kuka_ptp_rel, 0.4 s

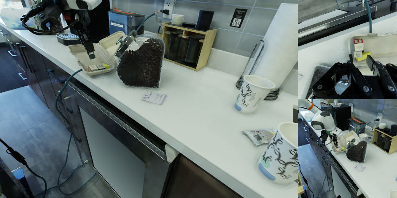R joints -18 -6 -1 -144 27 150 -22, 490 -140 108, 28 13 -95, 28 93 21, 40. Camera 204 -677 303, 65 51 -57, 66 -75 8

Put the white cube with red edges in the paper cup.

PTP_REL {A1 0.47, A2 2.37, A3 0.38, A4 -1.11, A5 2.70, A6 3.03, A7 -2.69}
GRIP(39.9)
